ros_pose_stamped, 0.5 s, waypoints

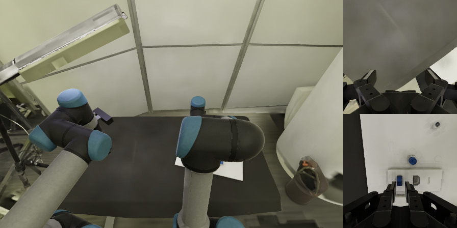R 558 -208 59, -1 0 -100, -32 -95 0, 18. L 331 247 320, 2 -2 -100, -66 -75 0, 85. Camera -113 -48 970, 69 -2 -72, -5 -100 -2
right_pose: {position: {x: 0.5576, y: -0.2077, z: 0.0589}, orientation: {x: 0.987, y: -0.161, z: -0.003, w: 0.001}}
right_gripper: {position: 0.0177}
left_pose: {position: {x: 0.3314, y: 0.2474, z: 0.3201}, orientation: {x: 0.935, y: -0.354, z: 0.015, w: 0.005}}
left_gripper: {position: 0.0849}

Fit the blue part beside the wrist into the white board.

right_pose: {position: {x: 0.5596, y: -0.2156, z: 0.0728}, orientation: {x: 0.987, y: -0.161, z: 0.000, w: 0.001}}
right_gripper: {position: 0.0246}
